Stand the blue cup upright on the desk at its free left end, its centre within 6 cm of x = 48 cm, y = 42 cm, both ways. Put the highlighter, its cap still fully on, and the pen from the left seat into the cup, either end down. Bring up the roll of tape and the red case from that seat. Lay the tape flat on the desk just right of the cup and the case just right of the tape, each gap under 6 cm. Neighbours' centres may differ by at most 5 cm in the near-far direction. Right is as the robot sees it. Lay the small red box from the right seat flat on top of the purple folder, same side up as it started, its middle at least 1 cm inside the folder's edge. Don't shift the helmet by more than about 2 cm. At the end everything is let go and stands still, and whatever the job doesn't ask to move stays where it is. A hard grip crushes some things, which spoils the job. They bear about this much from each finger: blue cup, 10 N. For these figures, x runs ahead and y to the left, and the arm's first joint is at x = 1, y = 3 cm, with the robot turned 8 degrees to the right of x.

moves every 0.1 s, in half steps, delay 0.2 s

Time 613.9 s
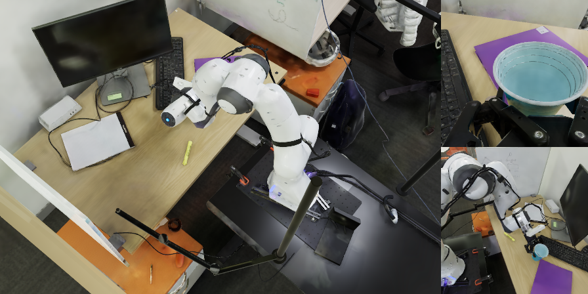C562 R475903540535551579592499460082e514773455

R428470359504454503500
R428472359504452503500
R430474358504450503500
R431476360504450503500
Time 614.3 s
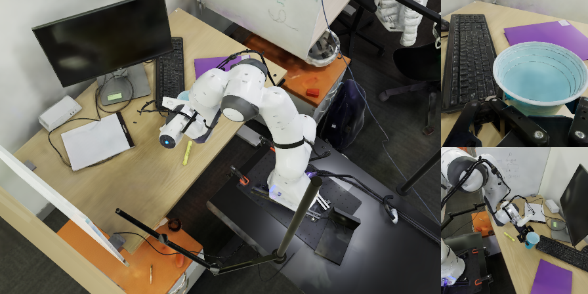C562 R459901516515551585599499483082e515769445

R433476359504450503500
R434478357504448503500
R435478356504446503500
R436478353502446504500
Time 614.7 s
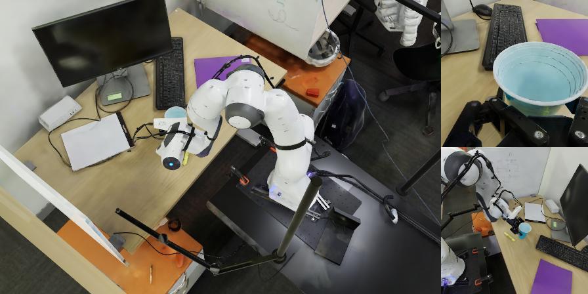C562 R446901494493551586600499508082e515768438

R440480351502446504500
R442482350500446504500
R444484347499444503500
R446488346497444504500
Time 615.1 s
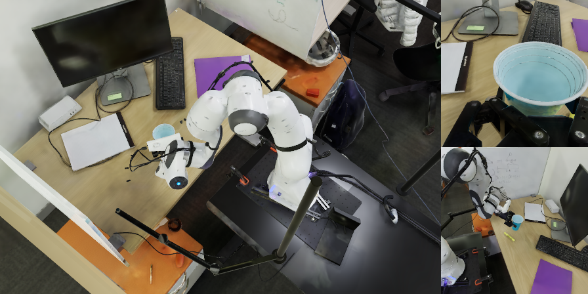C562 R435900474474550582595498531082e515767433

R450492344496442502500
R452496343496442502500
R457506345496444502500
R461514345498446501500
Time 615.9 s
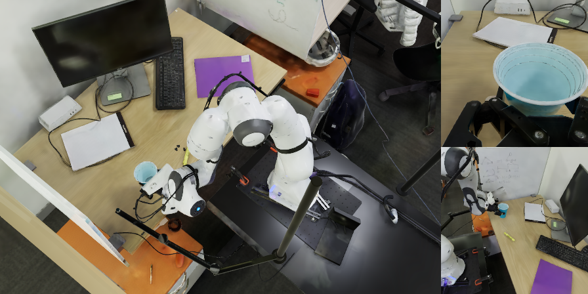C562 R419901426433549555563498578082e514768423

R490578467495486498500
R492578479496490500500
R492562488496494502500
R492546493497496504500
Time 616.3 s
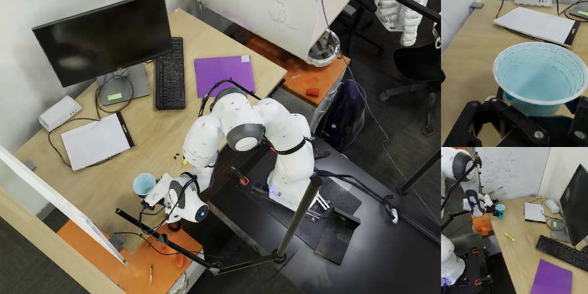C562 R417909418428550548555498584082e509772421

R492526493
R492510493
R492500493497496504500
R495494494497496504500
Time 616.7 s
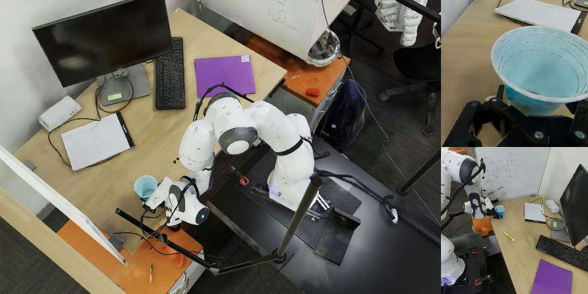C562 R417918418428551547554498584082e504778421

R498496496
hold
R502498499498500501506
R504498500498500501506
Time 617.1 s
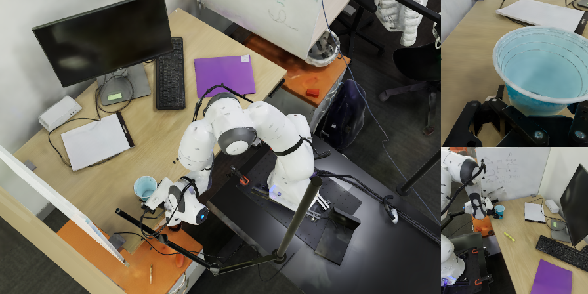C562 R416918417427550546553499585082e503779421

R504498500
R505498502
R505498502
R505498502
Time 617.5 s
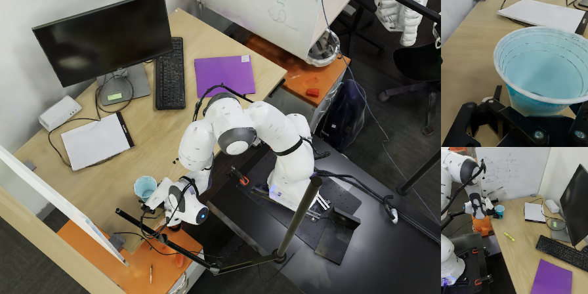C562 R416918417426550545553500585088e503779421

R503498501
R501496502
R501496502
R501496502
R501496502
R501496502
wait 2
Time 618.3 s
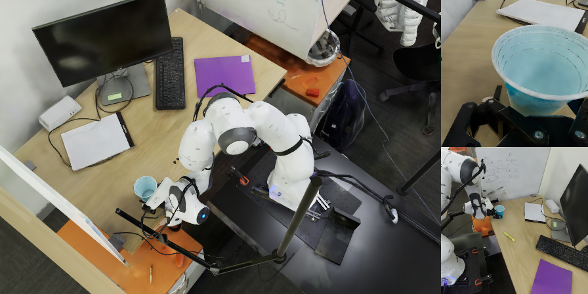C562 R416918417426550545553500585088e503779421

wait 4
R512498492
R522494485
R537488475
R548480465
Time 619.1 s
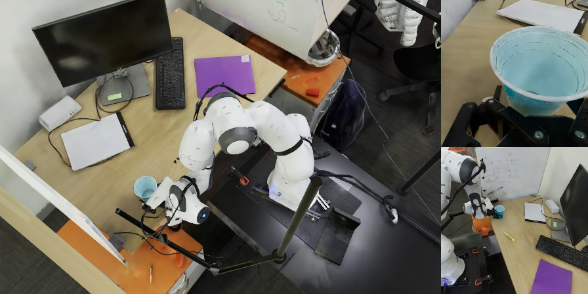C562 R417918417426550545553500585088e504778421

R570470452
R588460443
R598462454504508498500
R599464471504512494500
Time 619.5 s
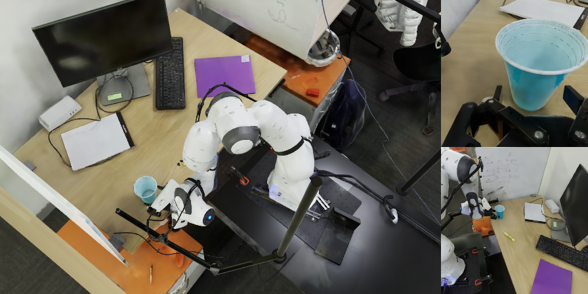C562 R423916412426551543551501586088e507775420

R602474517502528481476
R604484553500542469476
R602494594495558458479
R599504619489568450489
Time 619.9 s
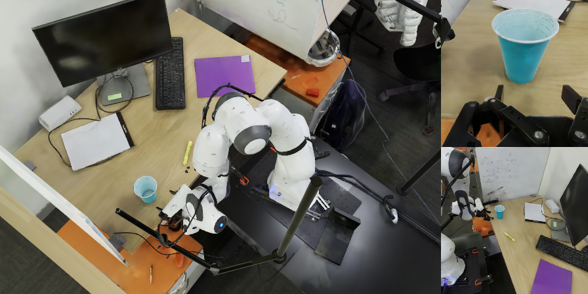C562 R438913409432555549558499581080e513770417

R583508640478578455500
R570510651472582462500
R544512648470584479500
R526514639470582493500
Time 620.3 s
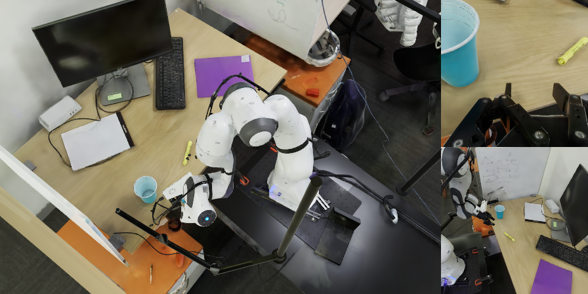C562 R453914427466568565582488556063e518765423

R508516610475574503500
R496518587478564511500
R490518556486550512500
R488520535490540512500
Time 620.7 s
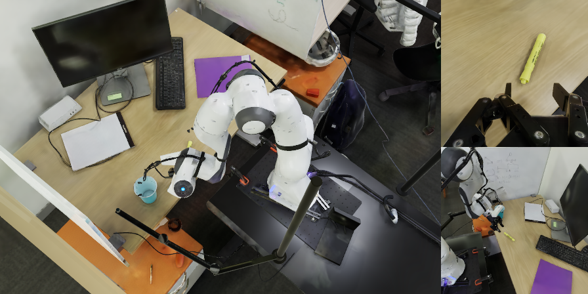C562 R458915451495577563598491518063e519764433

R490520512493526508500
R489522496493516504500
R489520487494508501500
R489518487495506498500
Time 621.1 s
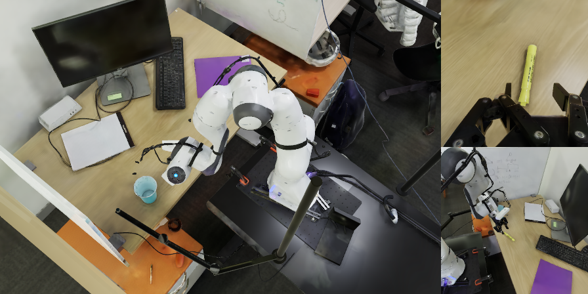C562 R458915459501579561600498501063e519764436

R488518488495504498500
R488516488495504498500
R488516490495502498500
R492512493
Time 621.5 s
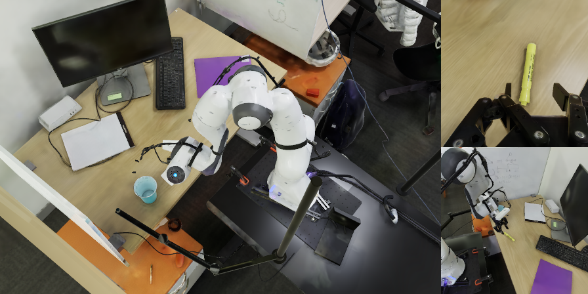C562 R458916458502580560600499498063e519765436

R496506496
hold
hold
R501496502
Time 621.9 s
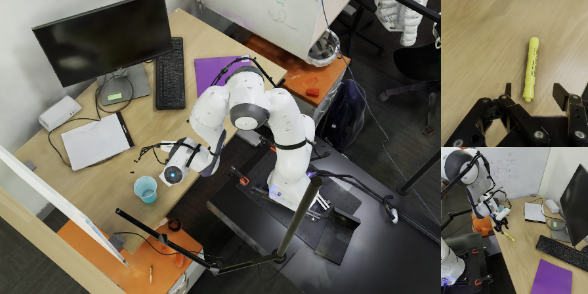C562 R457918457503581559600499497063e517766437

R503496501
R503496501
R503496501
R503496501
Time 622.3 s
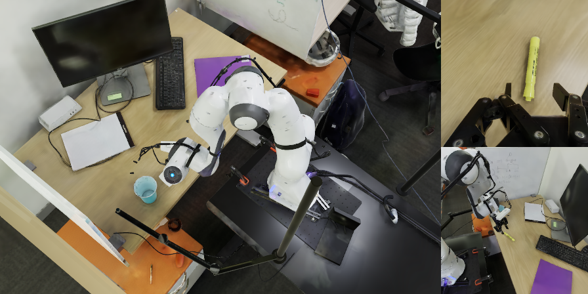C562 R456918457503581559600498498063e517766437

R503496501
R503496501
R503496501
R503496501
R503496501
R503496501
R503496501
R503496501
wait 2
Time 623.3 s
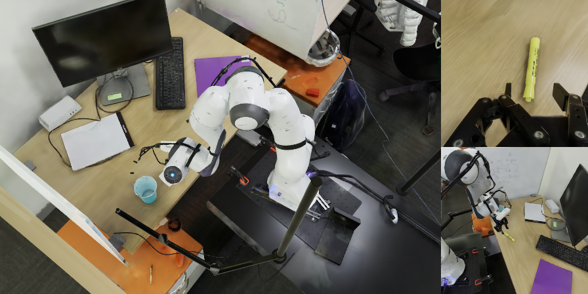C562 R456918457503581559600498498063e517766437

hold
hold
hold
R501508506500508500500
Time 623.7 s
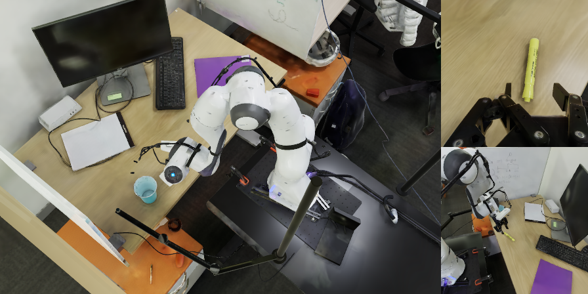C562 R457917457503581559600498498063e517766437

R503514514499516503500
R504524522498524505500
R502532530497528508500
R498540532498524505500
R496548533497518504500
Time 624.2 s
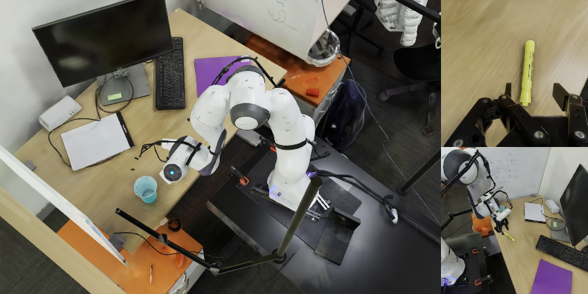C562 R458918459505581558600498494063e517766437

R495548527499512503500
R493546521499508503500
R490536512
R486528507
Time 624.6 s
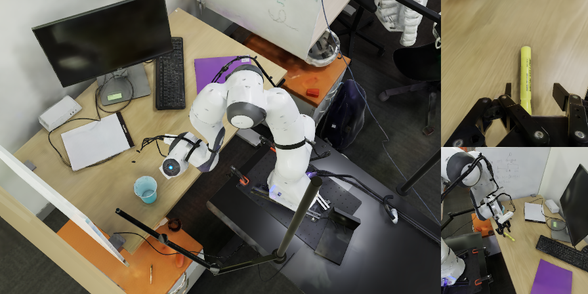C562 R460921464510582557599499485063e516768439

R485522505
R485520505
R485520505502502504460
R485520505502502504460
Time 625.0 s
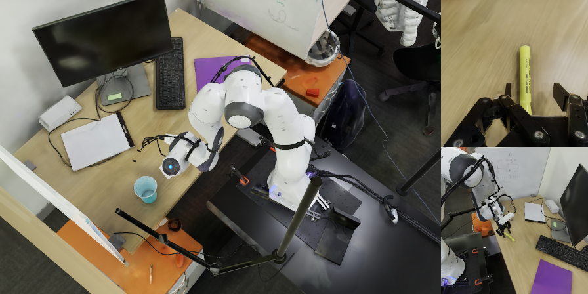C562 R460923465511582556599498484063e514769440

R487518504502502504460
R493514504501500502460
R496508500501500502460
R498502496500500500469
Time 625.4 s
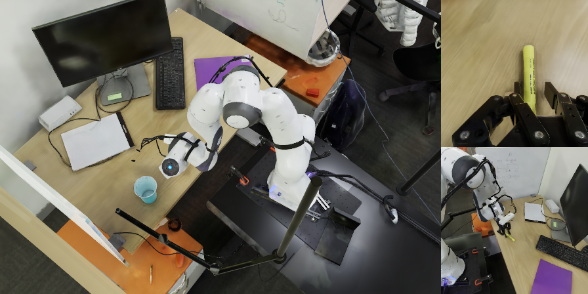C562 R459924466510582557599500484036e513770440

R498496496500500500478
R501494497500500500484
R502496499500500500484
R504496500502500499484
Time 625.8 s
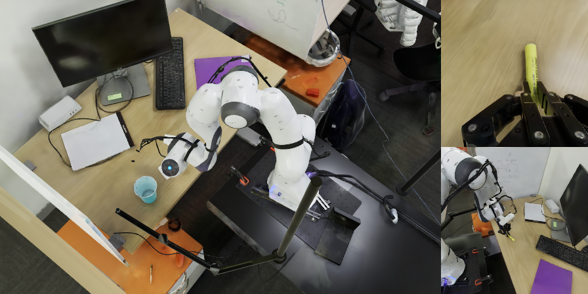C562 R458926465509582557599500484016e512771441

R504496503
R504496503
R504496503
R504496503
R504496503
R504496503
R503496501
R503496501
R502496499
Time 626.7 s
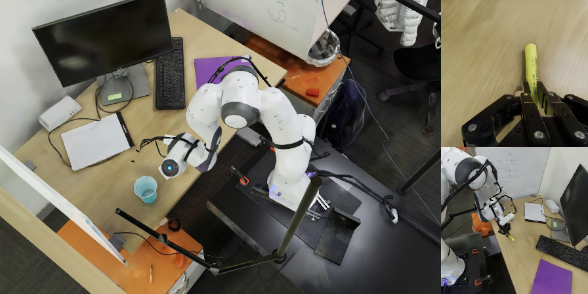C562 R458926465509582557599500484016e512771441

R502496499
R502496499
R502496499
R501496497
R501496497
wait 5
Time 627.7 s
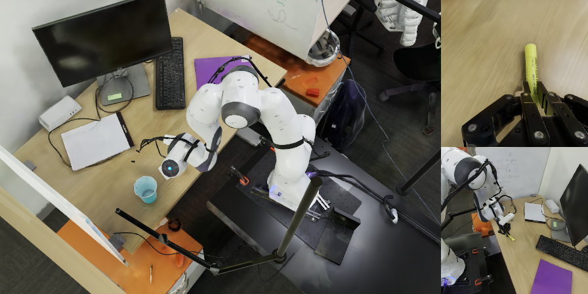C562 R458925465509581557599500484016e512771441

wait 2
R493476490496500496490
R484448481492498493490
R469406460484496486490
R453372445478494482490
R444354432466494481490
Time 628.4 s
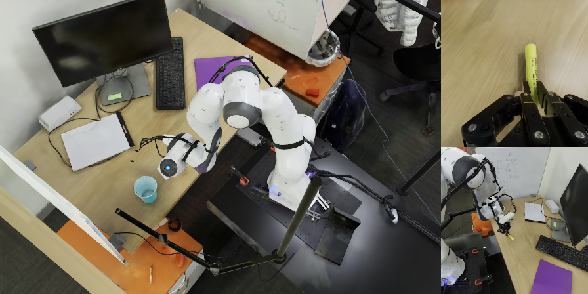C562 R458922463511582556599498483016e514769440

R440350425457494481490
R438362419446492485490
R436374416436490487490
R431390409426488494490
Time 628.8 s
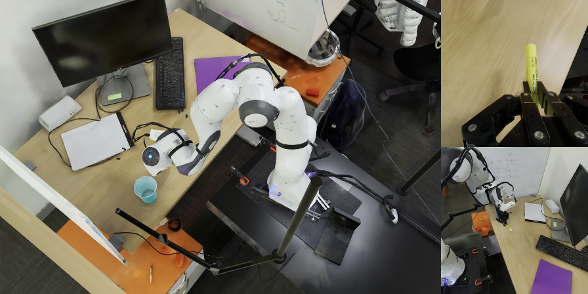C562 R451901451519589542598486485016e524761437

R424400406419486498490
R414412402413484505490
R406420399409482509490
R400438402410482516490
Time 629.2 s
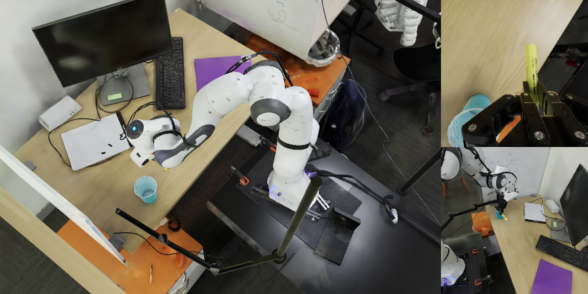C562 R443884436521597508598479495016e531758436

R397454404411484519490
R401480417420486519490
R405500429428490518490
R416510448441494516490
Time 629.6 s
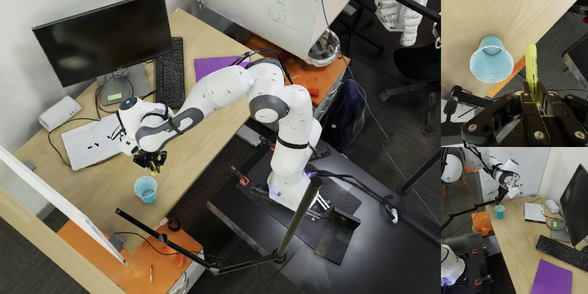C562 R433873419516594468599487509016e530759439

R427512460452496515490
R442508482468498511490
R454504496480500510490
R461500506488500508490
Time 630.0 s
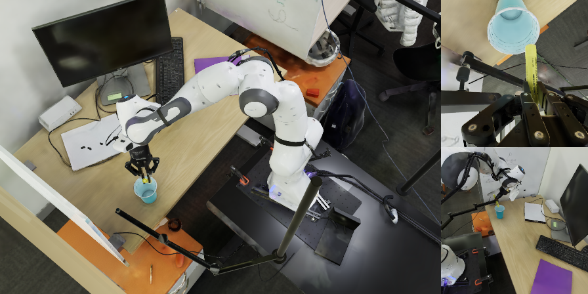C562 R425874409512583445599495515016e524763445

R465496511490502507490
R468496511492502506490
R471498514492502506490
R476502514494502505490
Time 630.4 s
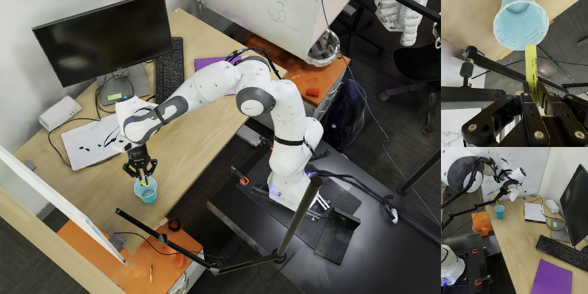C562 R423874408512581442599497516016e522765447

R482504509
R490504503
R495502498
R500500496
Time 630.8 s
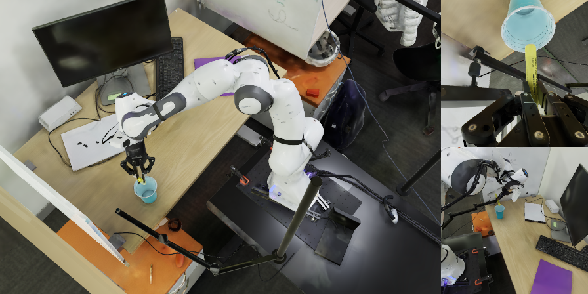C562 R420874410509579440599500515016e521766449

hold
hold
hold
hold
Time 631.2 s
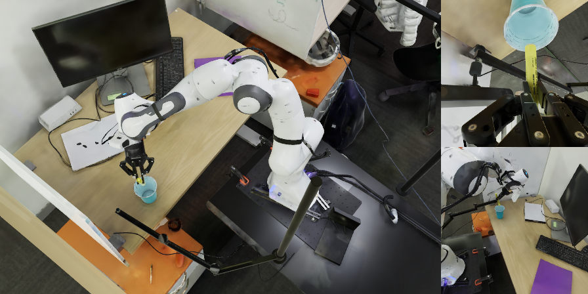C562 R420874409510578439599500515016e520767450

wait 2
R504500503
R504500503
R505500502
R505500502
R505500502
R504502503
R503502501
hold
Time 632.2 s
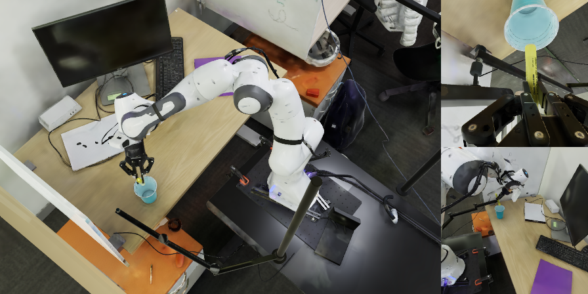C562 R420874409509579439599501515016e520766449

hold
hold
hold
hold
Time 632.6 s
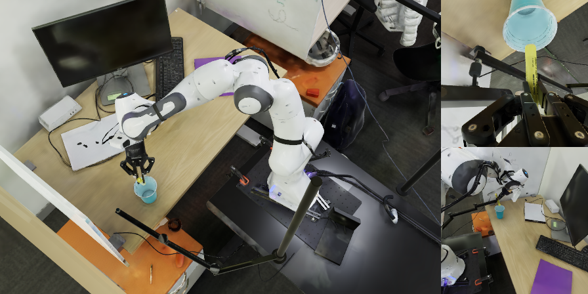C562 R420874410509579440599500515016e521766449

R500520500
R499542503
R501562502
R501576502
R498586501
R496590502496494500490
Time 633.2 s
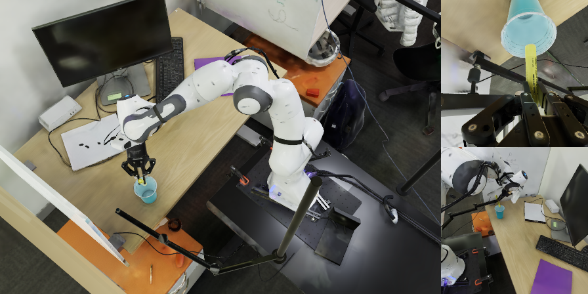C562 R421878410508580440599500513016e520767449

R495586503496494502490
R493580504498494501490
R494570501499494503490
R494560501499492503490
